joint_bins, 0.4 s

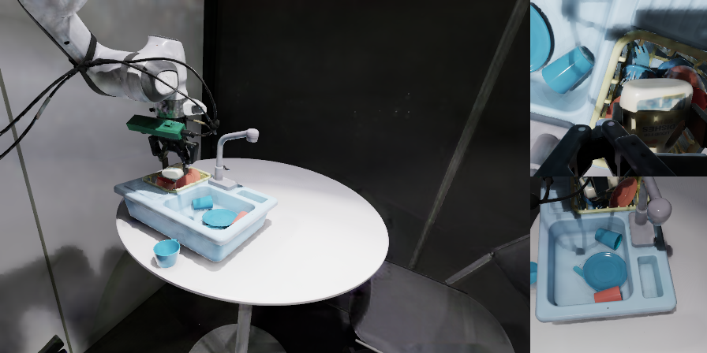R joints 14 29 2 -100 1 137 -2, 670 205 144, 12 6 -99, -32 95 2, 61. Camera 177 -363 450, 81 44 -38, 52 -85 12

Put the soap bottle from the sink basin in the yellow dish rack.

130 133 127 128 128 136 134 60
